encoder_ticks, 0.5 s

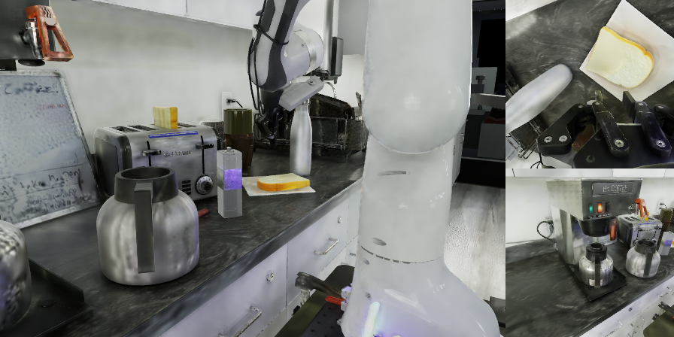R joints 11 3 -54 -138 -28 161 -7, 422 -404 151, 16 -42 -90, 24 90 -37, 35. Camera -99 511 313, 54 -81 -23, -83 -55 0
2172,2079,1435,479,1729,3879,1966,35

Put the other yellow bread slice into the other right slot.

2010,2260,1575,701,2173,3695,1769,45
